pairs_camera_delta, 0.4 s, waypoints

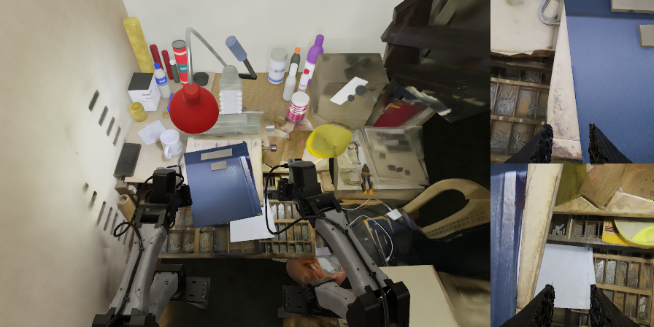R 132 71 866, -22 -14 96, 98 -2 22, 26. L -217 93 860, 0 -14 99, 99 -15 -3, 27. Camera 854, 2 -54 -84

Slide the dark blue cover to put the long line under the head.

R: position x=-47 y=-15 z=+36 rotation rx=+7.1 ry=-3.3 rz=+1.5 grip=-7 | L: position x=+4 y=-2 z=+16 rotation rx=+9.4 ry=-1.6 rz=-5.2 grip=-8
